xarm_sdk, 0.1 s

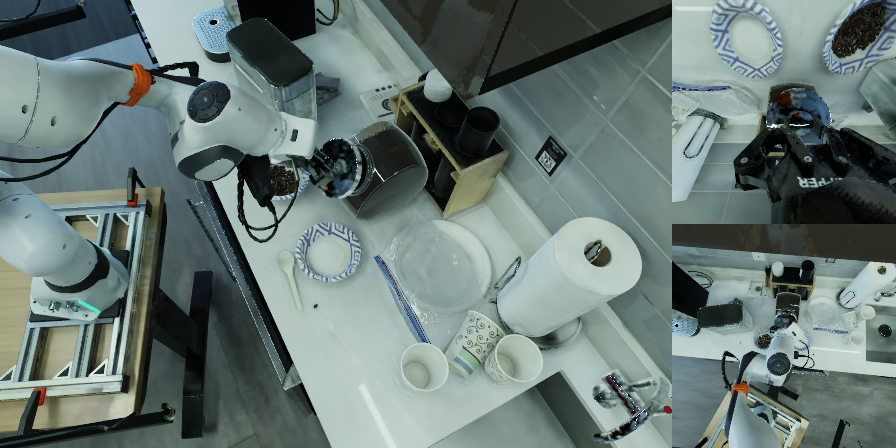R 559 136 198, 50 20 -84, -39 92 -1, 42. Camera 544 -410 988, 3 46 -89, 100 -6 0
arm.set_servo_cartesian([559.4, 136.3, 197.9, -179.3, 32.8, -156.9])
arm.set_gripper_position(423)

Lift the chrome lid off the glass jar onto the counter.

arm.set_servo_cartesian([553.7, 135.2, 203.1, -179.8, 32.6, -157.4])
arm.set_gripper_position(14)
